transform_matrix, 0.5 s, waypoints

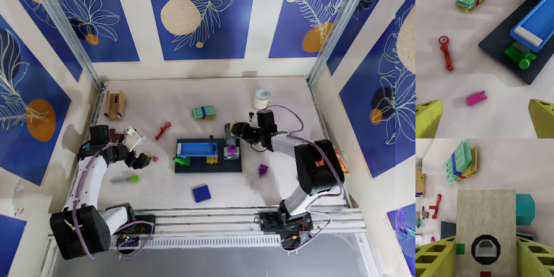R 374 -138 73, 51 60 -62, -2 -71 -71, 46. L 261 248 142, 47 -55 -69, -75 -66 1, 85. Camera -169 -15 949, 51 1 -86, -2 -100 -2
right matrix: 0.863 -0.019 0.505 0.374 -0.369 -0.707 0.603 -0.138 0.345 -0.707 -0.617 0.073; gripper: 0.046
left matrix: 0.462 -0.754 0.466 0.261 -0.516 -0.657 -0.550 0.248 0.721 0.014 -0.693 0.142; gripper: 0.085

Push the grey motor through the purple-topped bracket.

right matrix: 0.864 -0.016 0.503 0.367 -0.364 -0.709 0.604 -0.136 0.347 -0.705 -0.618 0.074; gripper: 0.001
left matrix: 0.460 -0.755 0.467 0.261 -0.515 -0.656 -0.552 0.248 0.723 0.013 -0.691 0.142
